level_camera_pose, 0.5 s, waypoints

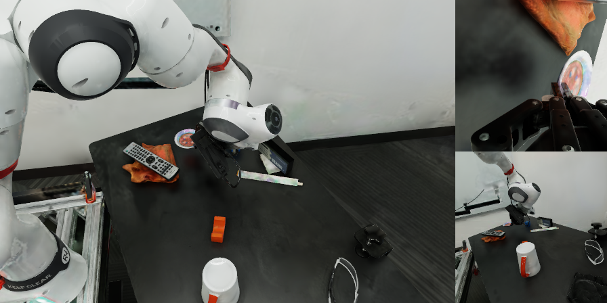R -93 722 689, -58 69 43, -53 -72 45, 5. Camera 784, 0 74 67, 100 0 0
R477680422442569543447428545005

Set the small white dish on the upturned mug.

R491666375427569503431427504000
